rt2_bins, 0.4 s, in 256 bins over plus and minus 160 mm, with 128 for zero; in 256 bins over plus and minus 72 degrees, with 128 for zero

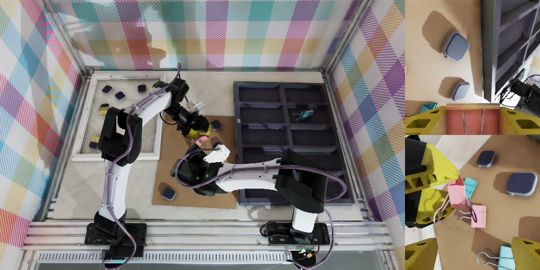R 256 13 111, 85 -1 -53, -39 -69 -61, 61. L 339 13 105, -30 -68 -67, -10 -67 73, 41. Camera -167 10 960, 51 0 -86, 0 -100 -1

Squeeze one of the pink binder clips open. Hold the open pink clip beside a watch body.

0 129 127 129 129 128 127 86 128 128 128 128 128 128 174
